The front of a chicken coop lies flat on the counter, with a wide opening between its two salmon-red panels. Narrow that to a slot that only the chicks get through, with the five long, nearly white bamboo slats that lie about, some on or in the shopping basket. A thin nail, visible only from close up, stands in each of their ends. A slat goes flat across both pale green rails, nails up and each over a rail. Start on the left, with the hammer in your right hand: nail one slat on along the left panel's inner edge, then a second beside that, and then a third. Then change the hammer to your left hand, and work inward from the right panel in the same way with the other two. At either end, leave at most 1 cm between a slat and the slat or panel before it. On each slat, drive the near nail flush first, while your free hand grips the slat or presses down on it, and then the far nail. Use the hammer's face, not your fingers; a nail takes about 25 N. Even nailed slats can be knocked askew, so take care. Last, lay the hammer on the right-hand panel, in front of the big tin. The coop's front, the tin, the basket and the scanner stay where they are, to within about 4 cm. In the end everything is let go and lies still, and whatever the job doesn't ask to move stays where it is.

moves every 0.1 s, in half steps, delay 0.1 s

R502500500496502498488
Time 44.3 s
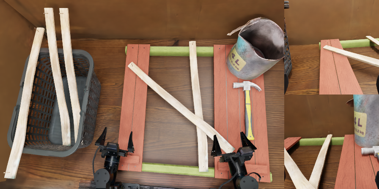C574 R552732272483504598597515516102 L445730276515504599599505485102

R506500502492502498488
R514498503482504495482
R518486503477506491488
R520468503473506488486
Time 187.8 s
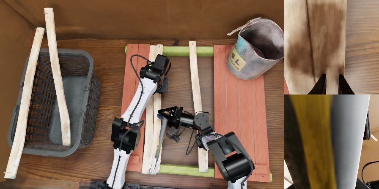C574 R484748296404502527503402519035 L484766329500600509600500493013

R502502496563498482490 L498520506
R502502496478500505490 L498522506
R502502496421500521490 L496522506
R502504496380500533490 L496522506
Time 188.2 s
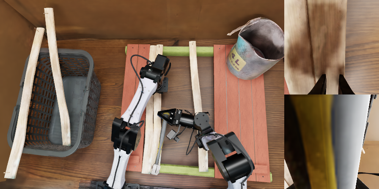C574 R484748296404502527500400508035 L484766329500600509600500493013

R502504496445500515490 L498522506
R502504496526500492490 L498522506
R502502496599498472490 L496522506
R502504496638498462490 L496522506
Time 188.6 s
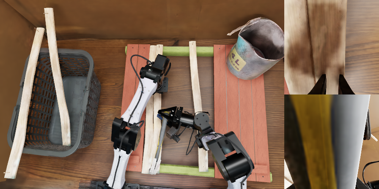C574 R484748296404502527503402519035 L484766329500600509600500493013

R502502496563498482490 L496522506
R502504496478500505490 L496522506
R502502496421500521490 L498522506
R502504496378500533490 L498522506
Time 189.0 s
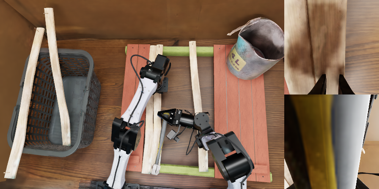C574 R484749296404502527500400508035 L484766329500600509600500493013

R502502496445500515490 L496522506
R502502496526500492490 L496522506
R502502496601498472490 L496522506
R502502496638498462490 L496522506
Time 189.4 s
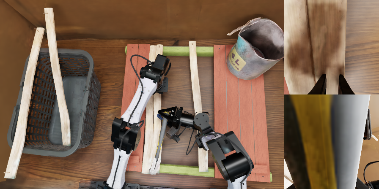C574 R484749296404502527503402519035 L484766329500600509600500493013

R502502496563498482490 L496522506
R502502496478500505490 L496522506
R502502496421500521490 L496522506
R502502496378500533490 L496522506
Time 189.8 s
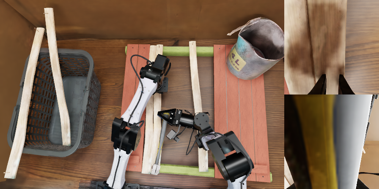C574 R484749296404502527500400508035 L484766329500600509600500493013

R502504496445500515490 L498522506
R502504496526498492490 L498522506
R502504496599498472490 L496522506
R502504496638498462490 L496522506
